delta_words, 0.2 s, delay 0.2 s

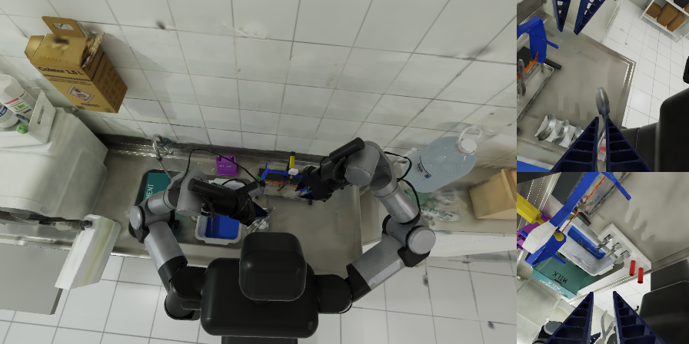R 154 875 267, -43 90 2, 58 29 -76, 24. L 32 868 188, 78 62 -6, 22 -36 -91, 10. Camera 1326, 1 93 37, 100 -1 0

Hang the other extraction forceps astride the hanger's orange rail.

R left 60 up 31 near 42 tipaway 16 ccw 31 tipleft 12 close 1 L right 0 tipaway 0 close 10
